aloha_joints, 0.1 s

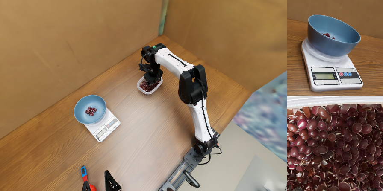R joints -11 135 120 -78 -4 -13, 444 -331 72, -2 6 -100, 4 -100 -6, 39. L joints -7 1 1 -4 14 -19, 232 177 181, 93 -36 -9, -31 -88 35, 89. Camera 152 25 766, 33 -33 -88, -68 -73 1
[-0.123, 0.025, 0.020, -0.078, 0.249, -0.338, 1.00, -0.198, 2.349, 2.086, -1.363, -0.061, -0.229, 0.44]

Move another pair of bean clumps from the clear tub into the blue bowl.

[-0.123, 0.025, 0.020, -0.078, 0.249, -0.338, 1.00, -0.183, 2.053, 1.799, -1.177, -0.074, -0.299, 0.40]
